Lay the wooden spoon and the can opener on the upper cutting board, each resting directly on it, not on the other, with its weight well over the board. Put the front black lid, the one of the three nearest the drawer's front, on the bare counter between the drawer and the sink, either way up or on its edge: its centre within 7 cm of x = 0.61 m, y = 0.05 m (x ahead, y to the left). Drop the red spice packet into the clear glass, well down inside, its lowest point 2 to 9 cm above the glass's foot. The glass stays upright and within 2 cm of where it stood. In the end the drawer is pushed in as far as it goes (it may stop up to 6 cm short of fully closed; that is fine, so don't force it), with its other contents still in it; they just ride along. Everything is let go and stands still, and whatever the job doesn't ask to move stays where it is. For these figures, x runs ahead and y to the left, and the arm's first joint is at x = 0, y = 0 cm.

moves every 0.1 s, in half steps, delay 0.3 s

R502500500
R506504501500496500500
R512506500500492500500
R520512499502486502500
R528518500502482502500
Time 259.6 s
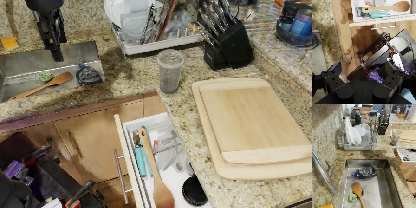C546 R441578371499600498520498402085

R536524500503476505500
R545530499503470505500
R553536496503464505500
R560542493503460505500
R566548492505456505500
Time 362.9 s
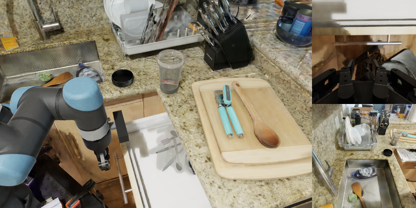C546 R462655337500600500530500405036

R500546502
R500546502
R500546502
R500546502
R499546504
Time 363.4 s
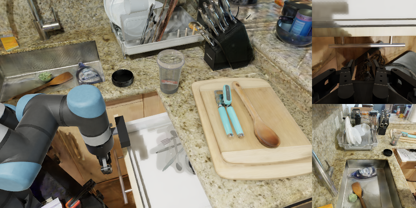C546 R462661337500600500530500405036

R499546504
R501546504
R501546504
R503546505
R505546505
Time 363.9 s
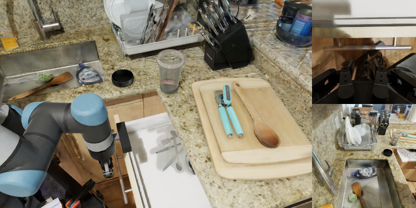C546 R463668337500600500530500405036

R511540508
R519534509
R526524512
R534516514
R540510515
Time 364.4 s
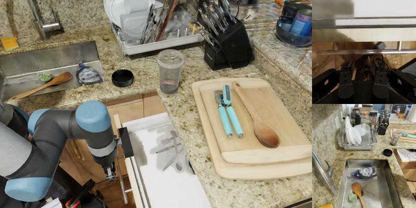C546 R464674338500600500530500405036

R544506517
R548502518500498498500
R548502518
R548500518501498496500
R550502518501500494500
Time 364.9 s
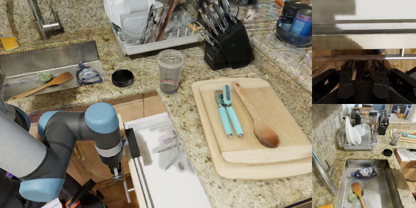C546 R469676339500600500530500405036

R550502518501500494500
R550502518501500494500
R550500518501500494500
R550500518503500494500
R552500518503500494500
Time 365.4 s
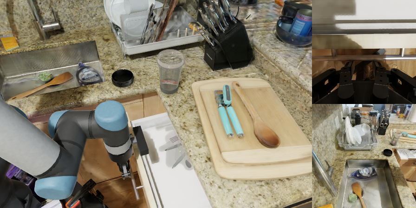C546 R476676341502600501530500405036

R552500518503500492500
R552500518501500492500
R552500518501500492500
R552500518501498494500
R552502518501498494500
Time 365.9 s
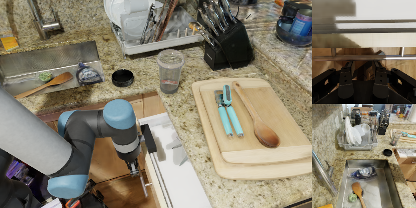C546 R482676344505600502530500405036

R551502520503498494500
R551502520503500494500
R551500520503500492500
R549500520501500494500
R540500517
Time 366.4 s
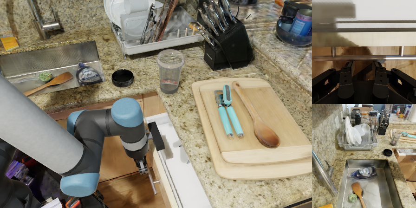C546 R490677346508600503530500405036

R538500514501500494500
R536500514
R534500514
R534500514
R532500513501500496500
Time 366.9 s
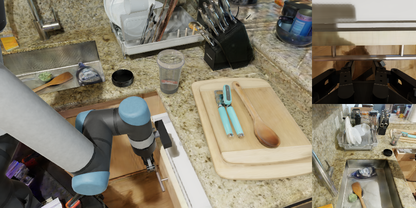C546 R496677348511599503530500405036

R530502513
R526502512
R524502512
R525500510
R523500510
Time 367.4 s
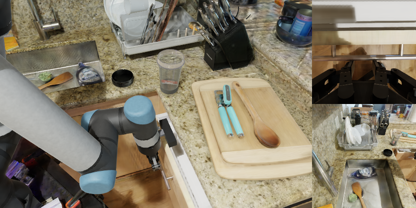C546 R500677349512599504530500405036

R521500509
R519500509
R517500509
R517500509
R515502508
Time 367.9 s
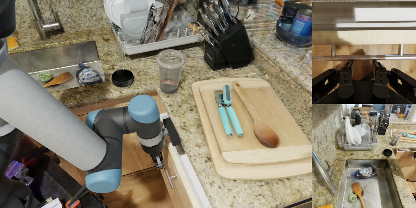C546 R503677350513599504530500405036

R515502508
R513502508
R511502508
R511500508
R509500506
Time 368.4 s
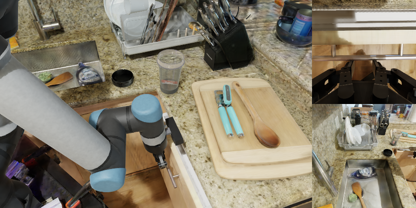C546 R505677351513599504530500405036

R509500506
R509502506
R509502508
R511502508
R511502508
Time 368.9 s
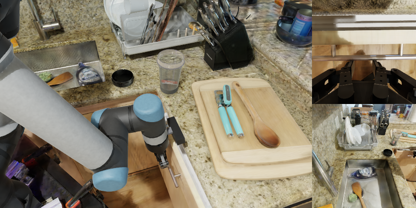C546 R506677351513599504530500405036

R511502508
R509502508
R507502505
R505502505
R503500505
